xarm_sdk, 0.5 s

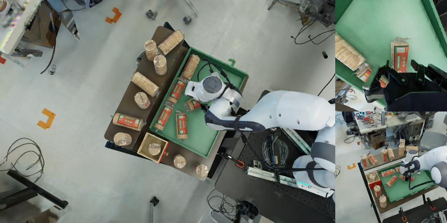R 619 -19 53, 0 1 -100, -84 55 1, 78. Camera 655 237 1225, 6 -11 -99, -85 -52 0
arm.set_servo_cartesian([618.7, -18.9, 53.3, 179.4, 0.4, -123.4])
arm.set_gripper_position(747)

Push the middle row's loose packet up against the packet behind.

arm.set_servo_cartesian([621.4, -19.8, 36.2, 179.7, 0.0, -123.3])
arm.set_gripper_position(749)
